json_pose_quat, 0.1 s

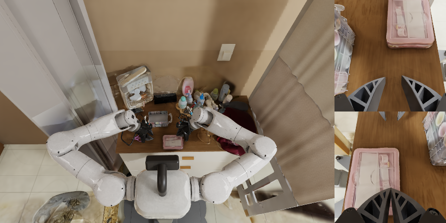R 360 -90 47, -1 50 -86, 100 3 1, 0. L 358 80 33, 4 -50 -87, -100 -6 -1, 35. Camera -160 -17 1104, 55 0 -83, 0 -100 0
{"right": {"position": [0.360, -0.090, 0.047], "rotation": [0.184, -0.670, -0.694, -0.185], "gripper": 0.000}, "left": {"position": [0.358, 0.080, 0.033], "rotation": [0.174, 0.701, -0.665, 0.192], "gripper": 0.035}}

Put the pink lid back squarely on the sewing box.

{"right": {"position": [0.353, -0.104, 0.047], "rotation": [0.184, -0.672, -0.693, -0.186]}, "left": {"position": [0.351, 0.067, 0.034], "rotation": [0.175, 0.698, -0.668, 0.191], "gripper": 0.036}}
